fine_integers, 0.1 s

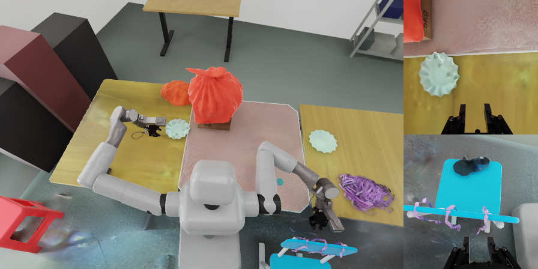R -61 -556 134, -59 -4 -81, 0 100 -4, 28. L 443 307 283, 14 -39 -91, -97 11 -20, 28. Camera -189 19 1307, 51 3 -86, 1 -100 -2
-6101,-55637,13382,-161,-25161,542,2795,44279,30669,28267,19144,-22199,5978,2829

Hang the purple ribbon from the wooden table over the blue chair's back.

482,-57381,13467,832,-24280,569,2934,44271,30684,28256,19152,-22204,5978,2926
